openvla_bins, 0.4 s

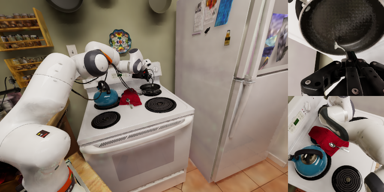R 37 -149 1105, 33 50 80, -88 -14 45, 3. Camera 462, -9 -90 -43

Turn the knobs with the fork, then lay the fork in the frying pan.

124 152 126 127 128 128 1
